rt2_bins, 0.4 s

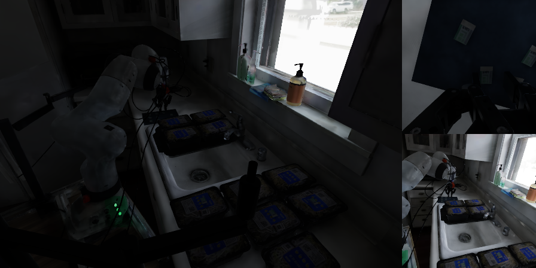R 554 525 32, -3 3 -100, -100 0 3, 35. Camera -92 -675 673, 54 66 -53, 78 -63 0

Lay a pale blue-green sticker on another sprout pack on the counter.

0 128 128 128 127 128 129 152
